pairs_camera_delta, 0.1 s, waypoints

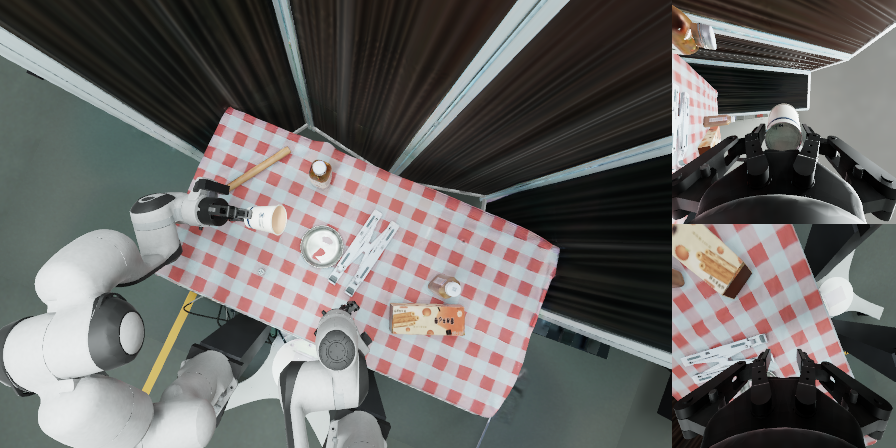R 3 252 983, 0 5 100, -78 62 -3, 42. L -203 -21 876, 91 9 -41, -40 -11 -91, 55. Camera 1143, 0 -5 -100

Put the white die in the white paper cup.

R: position x=-34 y=-16 z=+9 rotation rx=-0.1 ry=-0.1 rz=+0.7 grip=-1 | L: position x=+0 y=+0 z=+0 rotation rx=-0.1 ry=+0.2 rz=+0.1 grip=+1
